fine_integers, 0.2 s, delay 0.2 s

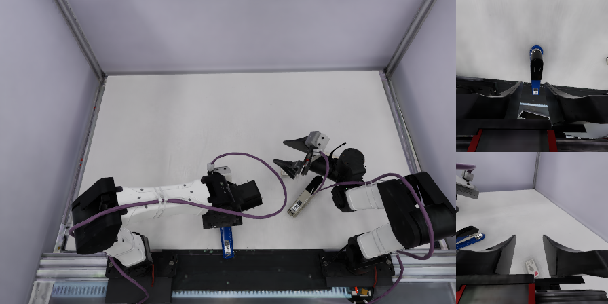R 292 -108 155, 49 87 3, 86 -49 12, 65. L 107 72 84, 31 6 -95, 12 -99 -2, 53. Camera -167 28 963, 50 3 -87, 0 -100 -3
29185,-10797,15502,-15239,-10125,-16736,6516,10695,7174,8440,-30577,-1711,-4833,5275

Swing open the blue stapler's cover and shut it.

29184,-10797,15502,-15239,-10125,-16735,6450,12097,6724,5159,-30869,-1767,-4973,5226
